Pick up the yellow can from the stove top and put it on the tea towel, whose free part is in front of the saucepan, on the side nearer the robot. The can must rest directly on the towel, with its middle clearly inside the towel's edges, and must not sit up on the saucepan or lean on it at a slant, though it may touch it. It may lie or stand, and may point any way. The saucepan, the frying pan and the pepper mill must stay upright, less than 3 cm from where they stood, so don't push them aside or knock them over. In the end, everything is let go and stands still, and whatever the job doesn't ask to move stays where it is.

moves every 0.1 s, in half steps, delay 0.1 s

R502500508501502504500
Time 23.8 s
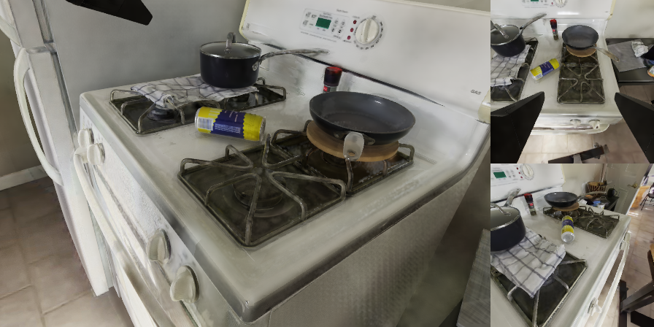C532 R471514344562564546559501419086

R506502513502504506500
R521502544508514516500
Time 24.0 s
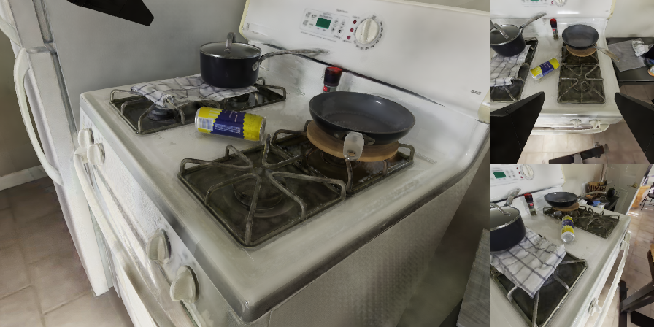C532 R472515345561565546558502419086

R532506572513524525500
R542524608514534531500
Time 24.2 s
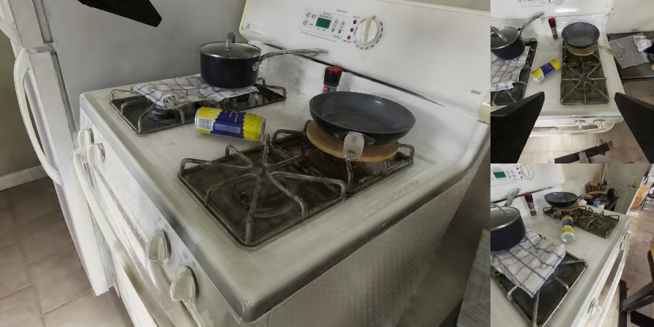C532 R474515350559568544554507416086

R546542626513540534500
R537566637513540532500
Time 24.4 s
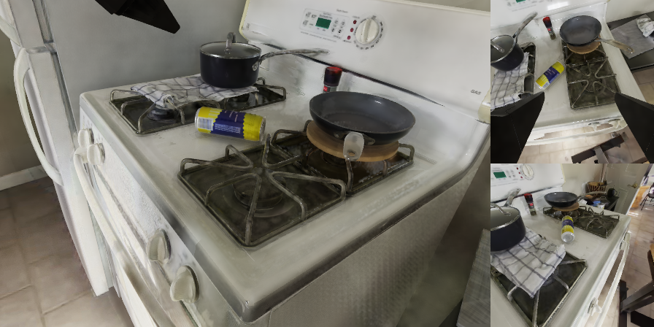C532 R478518362557572539541516410086

R528578636513540525500
R518594631511538520500
